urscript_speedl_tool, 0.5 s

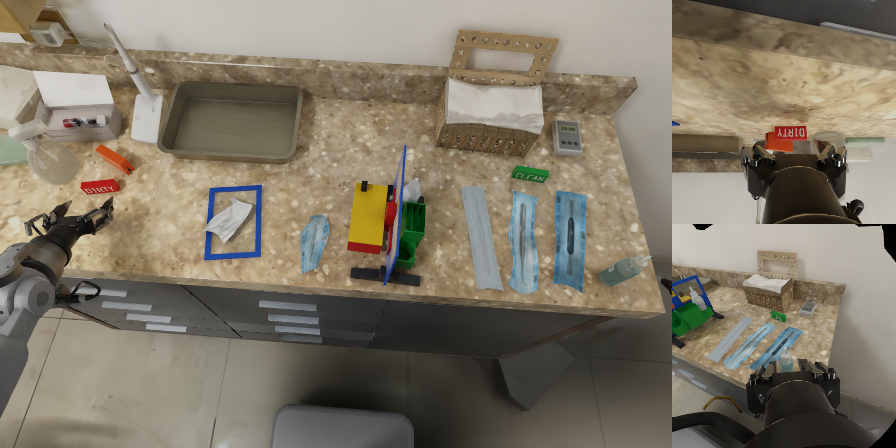R 585 683 227, -29 64 71, 92 0 38, 38. L -529 775 428, -9 50 86, -99 0 -11, 87. Camera 821, 0 90 43, 100 0 0

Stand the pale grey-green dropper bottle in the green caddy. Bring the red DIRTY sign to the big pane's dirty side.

speedl(in_tool([-0.001, -0.001, 0.038, 0.00, 0.00, 0.00]), a=5) # right
rq_move(146) # right
speedl(in_tool([0.001, 0.001, 0.039, 0.00, 0.00, 0.00]), a=5) # left
rq_move(1) # left
